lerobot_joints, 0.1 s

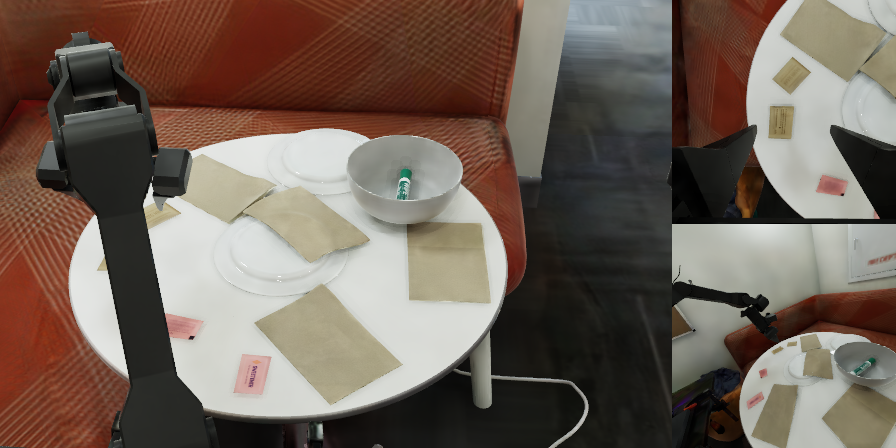R joints 22 132 105 -46 6 22, 481 172 96, 31 1 -95, -2 -100 -2, 86. Camera -437 -162 790, 79 5 -62, 6 -100 0
{"j1.pos": 21.6, "j2.pos": 131.9, "j3.pos": 105.1, "j4.pos": -46.3, "j5.pos": 6.0, "j6.pos": 21.8, "grip.pos": 100}

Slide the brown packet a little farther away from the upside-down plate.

{"j1.pos": 23.4, "j2.pos": 137.8, "j3.pos": 108.8, "j4.pos": -46.9, "j5.pos": 6.2, "j6.pos": 23.6, "grip.pos": 100}
